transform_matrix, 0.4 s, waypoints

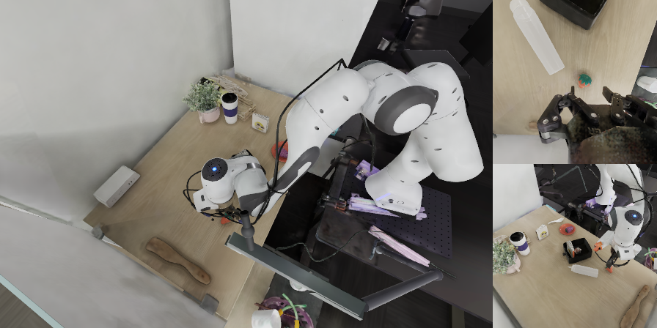R 553 412 85, 0 0 -100, -100 0 0, 70. Camera 360 616 887, 24 -48 -85, -89 -45 0
matrix: 0.004 -1.000 0.000 0.553 -1.000 -0.004 -0.001 0.412 0.001 0.000 -1.000 0.085; gripper: 0.070

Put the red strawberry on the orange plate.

matrix: 0.001 -1.000 0.001 0.556 -1.000 -0.001 -0.002 0.410 0.002 -0.001 -1.000 0.025; gripper: 0.071
